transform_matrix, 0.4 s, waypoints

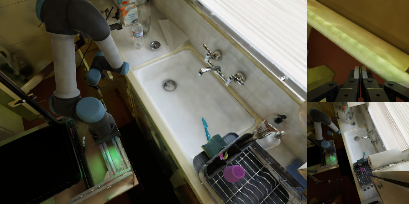R 39 380 92, -15 50 -85, 41 -75 -51, 1. Camera 80 -459 1121, 24 42 -87, 87 -49 0
matrix: 0.900 0.410 -0.148 0.039 0.426 -0.753 0.502 0.380 0.094 -0.514 -0.852 0.092; gripper: 0.001

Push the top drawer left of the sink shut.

matrix: 0.919 0.394 -0.011 0.098 0.345 -0.793 0.501 0.382 0.189 -0.464 -0.865 0.092; gripper: 0.000
